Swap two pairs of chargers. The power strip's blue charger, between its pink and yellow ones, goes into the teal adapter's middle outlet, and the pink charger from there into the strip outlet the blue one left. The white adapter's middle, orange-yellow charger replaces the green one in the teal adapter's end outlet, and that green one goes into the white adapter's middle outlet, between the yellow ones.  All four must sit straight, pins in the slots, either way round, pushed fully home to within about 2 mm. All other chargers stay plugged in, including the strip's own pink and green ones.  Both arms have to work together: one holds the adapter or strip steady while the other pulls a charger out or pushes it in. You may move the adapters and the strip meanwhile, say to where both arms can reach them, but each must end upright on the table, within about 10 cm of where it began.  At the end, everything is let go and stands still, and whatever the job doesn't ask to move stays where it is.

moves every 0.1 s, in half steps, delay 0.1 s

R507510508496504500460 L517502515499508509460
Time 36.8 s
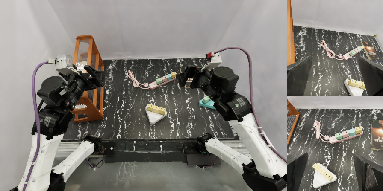C559 R548622353469526592594525525088 L444608345517509598593466487088

R513520517491510499460 L534502529499516518460
R524534530482516499465 L562506552499526530460
R533542538478522499492 L586502566502538540460
R546554548470530499495 L613490573511550548460
R552554549469534501500 L628478574521558552470
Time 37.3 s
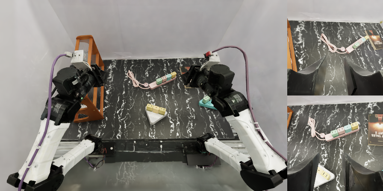C559 R552631358477537590596525514043 L455617355528523593595480477009

R562552548469540501500 L642476571528562551491
R571544546473542503500 L649480566533566551500
R577548542471546502500 L653484559537566547500
R584554539470546504500 L656490554539568544500
R588556532468548503500 L660498542542568539500
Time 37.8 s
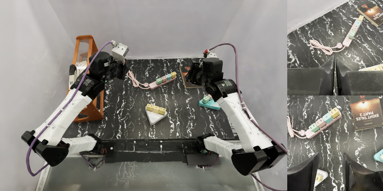C559 R564646367499559581596523484043 L482627369552535578580511441000

R589556526468548503500 L663502537542568536500
R590554520469548501500 L664506524545568531500
R589556515469548501500 L666508518544566528500
R591558507469550501500 L663516507546566524500
R592558500469550501500 L662520499546566520500
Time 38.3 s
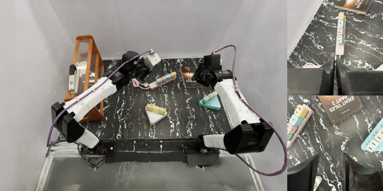C559 R580662371519576562587516453043 L512642374570543557545535418000

R591554495470548499500 L658526490547566515500
R589552489470546499500 L655528484544564512500
R582546485473544498500 L648526477543562509500
R578542481474542497500 L642522471541558505500
R570534478477538496500 L624514470538554502500
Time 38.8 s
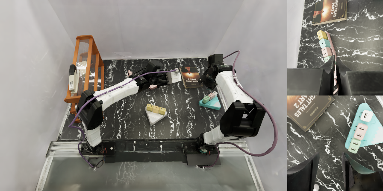C559 R596675370531587538571505430043 L538660370580549536506551415000

R565530480479534497500 L610506469536548498500
R558522480481530496500 L591494474531540495500
R550518481484528495500 L577484480528534491500
R543514481486524496500 L566476483522528490500
R538510483489520496500 L557474485520526489500
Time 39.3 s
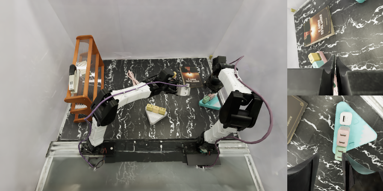C559 R605683366535591521559496419043 L552671365583551523485560421000

R529500487491516495500 L547466490516520488500
R521492491494510494500 L536460493514514487500
R514486496497508494500 L528456495513510486500
R513486498499506495500 L524452498511510485500
R513486498499506495500 L524454498510508487500
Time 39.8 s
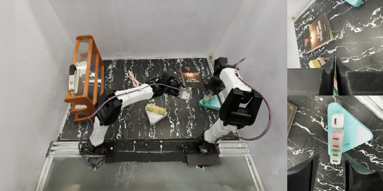C559 R607685365536592517555494417043 L555672364584550521481563424000

R511488497499504495500 L523456497509508489500
R511490497499504495500 L520460498506506490500
R508494498 L515468497505506491500
R505498496 L508486498503504495500
hold
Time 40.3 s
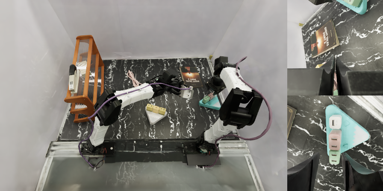C559 R608683365538591515553492416043 L558666363587545519482566427000

hold
L497504501
L497504501
L497504501
L497504501
L497504501
L497504501
L497504501
L497504501
R504516500493498496500 L497504501
R511532502486496492500 L497504501
R513544498479496488500 L497504501
R512550495477496484500 L497504501
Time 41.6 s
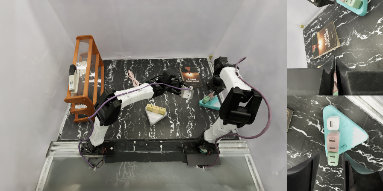C559 R610687364540591510552486416043 L558666363588544519482567428000

R511542497485496486500 L497504501
R506536497493496489500 L497504501
R505532499497496494500 L497504501
R503536495498496496500 L498504499
R502528497 L498504499
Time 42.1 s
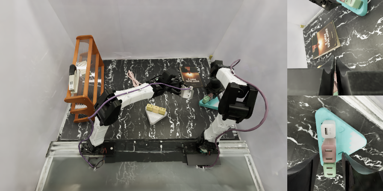C559 R611693363544590505551479417043 L558666363588544519482567428000

R502524497
R501516498 L498504499
R501512498
R501512498497496498500
R500512496497496498500 L497504501
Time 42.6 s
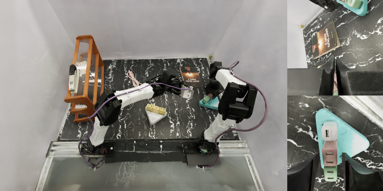C559 R611694364544589506551480416043 L558666363588544519482567428000

R500512496495496497500
R500510496497496498500
R502506497
hold
hold
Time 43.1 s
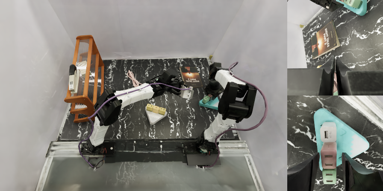C559 R612696363545589505552478418043 L558666363588544519482567428000

hold
hold
hold
hold
R496496502500500500460
R496496502500500500460
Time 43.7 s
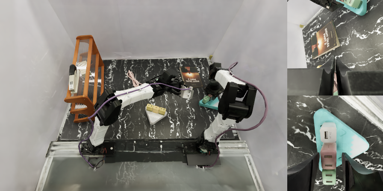C559 R612696363545589505552478418031 L558666363588544519482567428000

R496496502500500500469
R496496502500500500474
R496496502500500500474
R496496502500500500474
R492492502500504500490
R488488500500508500490
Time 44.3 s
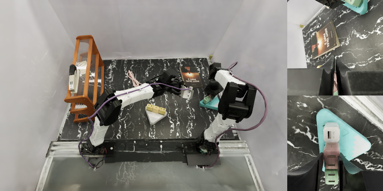C559 R612696363545589505553478418026 L558666363588544519482567428000

R480486495500520500490
R473482494500532500490
R466482492500546500490
R460482489501556498490
R455484481502566497490
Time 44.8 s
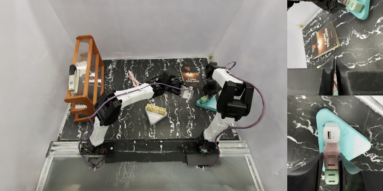C559 R605696363544590498541478411026 L558666363588544519482567428000

R452484475500572496490
R451484469500576496490
R450484466498578496490
R449484464498578496490
R446486462497576498490
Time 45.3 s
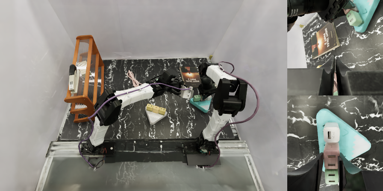C559 R597695361542589483504479402026 L558666363588544519482567428000

R448490463497568501490
R450492462495562504490
R461496468495550504490
R468498472494542503490
R475496479493528505490
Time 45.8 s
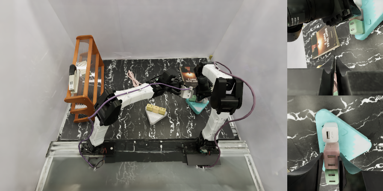C559 R590696357537589472474481405026 L558666363588544519482567428000

R481496482493520505490
R484494484494514506490
R486494485494510506490
R486494485493508508490
R485494486493508508490
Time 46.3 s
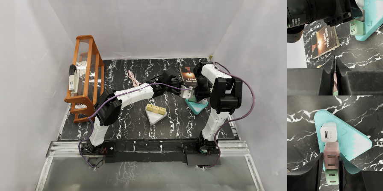C559 R589696357535589470468481407026 L558666363588544519482567428000

R486494487494506506490
R492496491495504504490
R495496493
R500496496
R502496497
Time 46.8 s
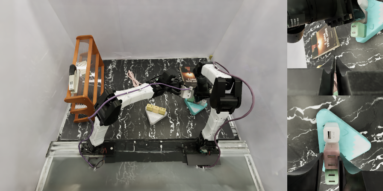C559 R587696355531589467466478409026 L558666363588544519482567428000

R504496498
R504498498
R503498499
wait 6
R503498499499500497515 L498496496
R502498501499500497515 L494492494
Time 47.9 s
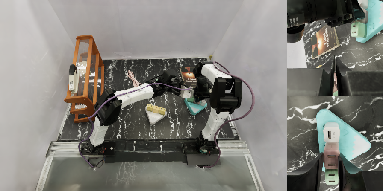C559 R587696355531589467466478409026 L558667363587545519482566428000

R503498499499500497515 L491486492
L489478491
R501490505503500499500 L486464487
R501474510507500500500 L483454485
R502448517515500497500 L485448482505504496500
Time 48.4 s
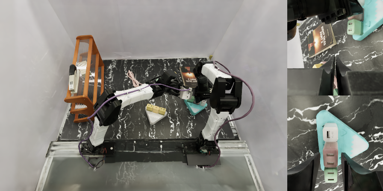C559 R588694355532588466466477409040 L556668362586547518480565426000

R506424522526502494500 L488452477506506497500
R498416511525484505500 L497466473508510498500
R491414499518466517500 L503480467507514500500
R485434486504448530500 L513494461509516501500
R480456479493436540500 L521500459509520501500
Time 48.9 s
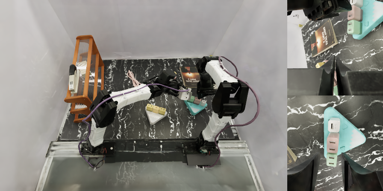C559 R587681357533592479477486404040 L555665359586547517478567429000

R476472474486430548500 L526506460510522499500
R474474473486426552500 L532508461510522499500
R475468476491424555500 L535520463510522499500
R473464479497422556500 L539528465510524499500
R476462481502420557500 L543540465510524499500
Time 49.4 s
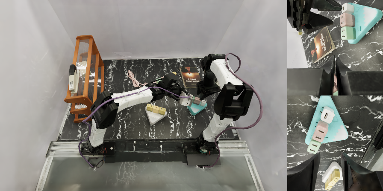C559 R585677351517596477522474406040 L559667353587548511470570435000

R478460482506418557500 L544548468509524501500
R482460487512418555500 L543548470507522500500
R484462488514418555500 L543544470508522498500
R486464492520418553500 L545536471509522496500
R488464493523418553500 L546532473507522495500
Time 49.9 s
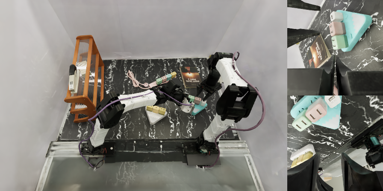C559 R583672347499598480568486428040 L564675348586551504461571441000

R489470498527418553500 L545532475507520495500
R492474502532418553500 L544528477507520495500
R492486507534418552500 L546518480508518491500
R493494512539420553500 L547510483508516491500
R493504517542420552500 L549504487507514488500
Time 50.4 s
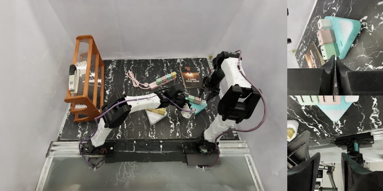C559 R584670345481597483593512466040 L567685344584554499454571446000

R492512521544422551500 L551500492507514488500
R490522524547422550500 L550498494507512488500
R490530529550424550500 L548498498505512487500
R491536536554426550500 L545498498504510489500
R492538542559428550500 L545498498504510489500
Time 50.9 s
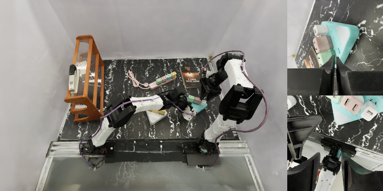C559 R585672345464592488592538513040 L571689344585553497453572449000

R491540548562430548500 L542494499504508489500
R489540551565430547500 L539492497504508489500
R487540555568434546500 L537492496503508490500
R486538556571438546500 L536490498503508490500
R485534554570444543500 L536490498502508489500
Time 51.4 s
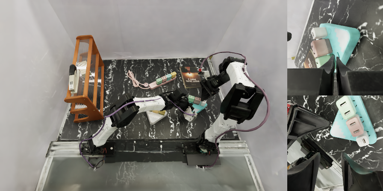C559 R586677349447585494567545558040 L574691344585553497453572450000

R484530555567450539500 L532494497502508489500
R482524554565456535500 L530496496502508489500
R483520553560462532500 L533496496502508489500
R485516547553472528500 L532492497503508490500
R485512542547478527500 L533490499503508490500
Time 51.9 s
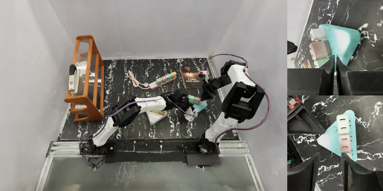C559 R585681354437577501541533585040 L575694345585553496452572450000

R484510535535488523500 L531486495503508490500
R485506530526494520500 L528486495502506489500
R486506524518500517500 L525486493501506491500
R487504522514504515500 L525488493501506491500
R488504521512504516500 L524488495501506491500
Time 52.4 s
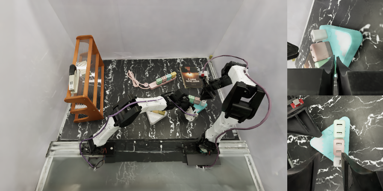C559 R585682356434575503533525591040 L576693345585553496453573451000

R488504521512506516500 L525488493501506491500
R489502519510504515500 L522488494502506492500
R489502515507504511500 L515490495501504494500
R491498511507502508500 L506492497
R493496505503502506500 L503494499
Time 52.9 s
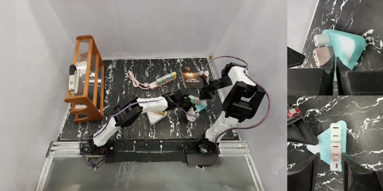C559 R584683358430571508533523592040 L579692344587550494454575452000

R496496502
hold
hold
hold
hold
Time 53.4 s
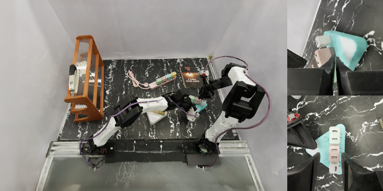C559 R583682358428569509533523591040 L580692344587549494454575452000

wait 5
R503508499 L508510507
R504518500501500498500 L516518512
R506526501 L523530516
R506534501 L519544516
R505544499 L514548513
R504550498 L510544510
R502552497505500496500 L508532507
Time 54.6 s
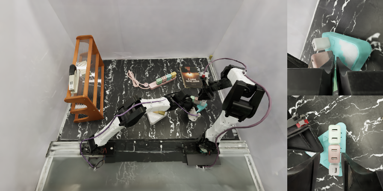C559 R583687357428569508534525591040 L584698346587549494454575452000

R503550499507500495500 L506526506
R502544504507500495500 L501524503498500503500
R504536505507500495500 L497526501
R505526507507500495500 L496526500497500505500
R504522505505500496500 L494526499496500507500
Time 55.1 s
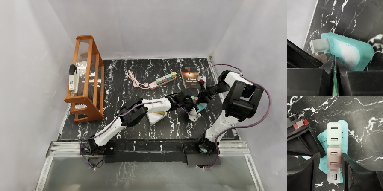C559 R583694356428569509534523591040 L585699347588548494455576453000

R504516505 L495526497496500507500
R502514504 L494526499496500507500
R503512502 L493524496496500507500
R502510501 L492524498496500507500
R503510499 L493524496496500507500
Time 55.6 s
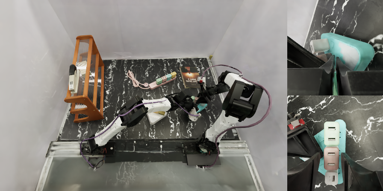C559 R583695357428569510534522591040 L585699347588548494455576453000

R503510499 L491524495496500507500
R503508499 L491524495496500507500
R503506499 L491522495496500507500
R503504499 L491522495496500507500
L491522495497500505500
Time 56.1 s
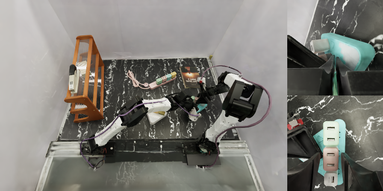C559 R583696357429569510534521592040 L585699347588548494455576453000

L491522495497500505500
L491522495497500505500
L491522495497500505500
L491520495497500505500
L490520497497500505500
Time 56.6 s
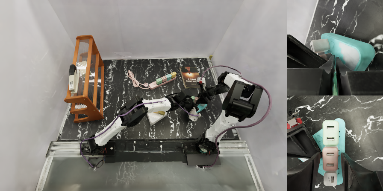C559 R584696357429570510534521592040 L585699347588548494455576453000

L492520498497500505500
L493520496497500505500
L491520495497500505500
L491520495497500505500
L493518496496500507500
L493516496494500506500
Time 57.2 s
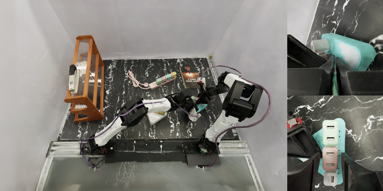C559 R584696357429570510534521592040 L586699347588547495456577454000

L493516496494500506500
L493516496494500506500
L494514494494500506500
L494514494494500506500
L493514496496500507500
L494514494496500507500
L493514496496500507500
L493514496494500506500
L493514496497500505500
R498500499500498500460 L481546493491498516500
R498500496498498499460 L468578491486496524500
R498500499498498499472 L458602489482494531500
R499500502500498500475 L447626483479494536500
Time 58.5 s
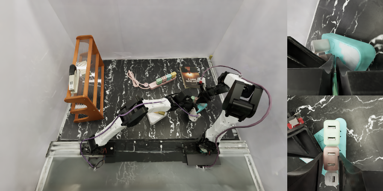C559 R583696356429570510534522591026 L586699347588547494456577454000

R499500502500498500474 L437648477475492543500
R500500500500498500474 L426672473471492550500
R497496505502498501490 L412694468467490557500
R498490508505500503490 L400716461463488564500
R497484512507500504490 L387738455459488571500
R495478516509502505490 L376754451458486577500
R494476518510502506490 L376752451458486577500
R493472519512502507490 L378740452459486575500
R492470521512502507490 L378740452459486575500
R491468523512502507490 L378740452459486575500
R491468523514502508490 L378740452459486575500
R491466523514502508490 L378740452459486575500
R490464524514502508490 L378740452459486575500
R490464524516502509490 L378740452459486575500
R489462526516502509490 L378740452459486575500
R491460527516504509490 L378740452459486575500
R488456528517502510490 L378740452459486575500
R489454531519504511490 L378740452459486575500
R492444530516502509490 L378740452459486575500
R495434529514502508490 L378740452459486575500
R497424529510502506490 L378740452459486575500
R501416526509502505490 L378740452459486575500
R501422519505500503490 L402698462465488561500
R499430506499500502490 L427656474472490548500
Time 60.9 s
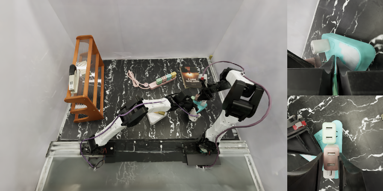C559 R585688359429570510534521592026 L586699347588547494456577454000

R499440502 L447612483479492536500
R499452497498498499490 L467580490486494524500
R500468496 L481540496492496514500
R499476497 L498496503499498502500
R499482502 L496498502
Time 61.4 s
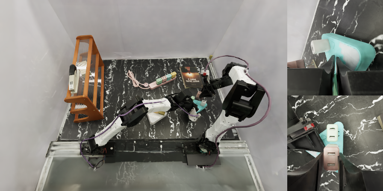C559 R585682359429570508534524591026 L586699347588547494456577454000

R500484504 L496500502
R501484505 L496500502
R503484506 L496500502
R501486505 L496500502
R500488504 L496500502
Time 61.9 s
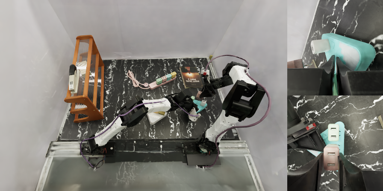C559 R585681359429570508534523591026 L586699347588547494456577454000

R499492502 L496500502
R499492502 L496500502
R501494503 L496500502
R499494502 L496500502
R499494502 L496500502
R500496500 L496500502
L496500502
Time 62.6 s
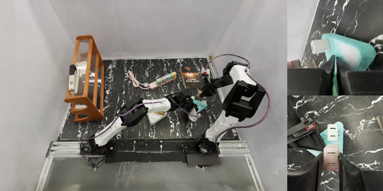C559 R585680359429570509534522592026 L586699347588547494456577454000

L496500502
L496500502
L496500502
L496484502499498502540
L499468502499500502540
L491446495499500502539
L477446484496500507509
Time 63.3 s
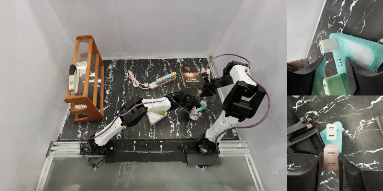C559 R585680360429570509534522592026 L587695348589545495458579455039

L443418479494496506506
L415392476494492503500
R500490479 L390380498487480495500
R500478461499502497490 L389366528483468485500
R499464423499502495490 L403362575479452476500
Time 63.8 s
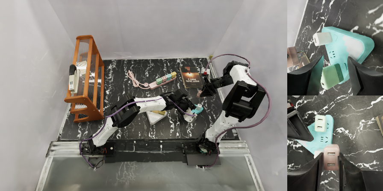C559 R585679359430570510533521592026 L567694340581558491448564443045

R495454389498504492490 L419354612479442469500
R482466364478506487490 L446332640482434459500
R468484356456510484490 L464314650486430453500
R458510376434514478490 L471302654489428447500
R454528397417522475490 L470300656490426446500
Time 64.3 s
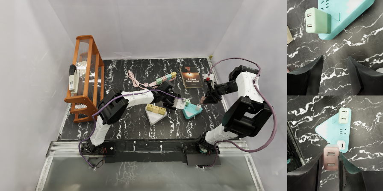C559 R581671339436576508539523589026 L546696356577564504473537411045

R458534418412530468490 L469294658491424444500
R465536429412536460490 L468284659495424441500
R471534435417542452490 L468274662498424439500
R473532438422544443490 L468270662504426438500
R476534446429548435490 L477272663508430438500
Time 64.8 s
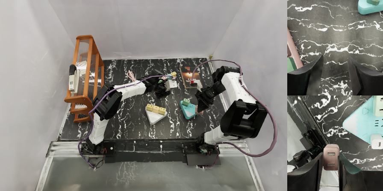C559 R572674327452585480556548568026 L531693374573564521519510402045

R477534456435550430490 L485278665512434440500
R476538481447552423490 L508294662519446444500
R473542503457552419490 L523320659524454451500
R461556540468550419490 L536362641526466460500
R452564571481546422490 L539386624528474468500
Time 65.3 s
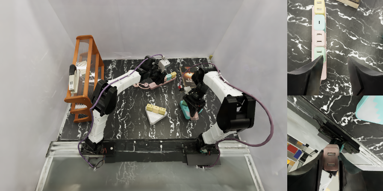C559 R564679322480589459585537539026 L528681394573558537550493414045

R443580594495542430490 L535384606533480471500
R439594597501538438490 L534368601540484470500
R449598579504530449490 L527352589545488471500
R460600565506526457490 L522342582549490471500
R478592543506518469490 L519340576551490472500
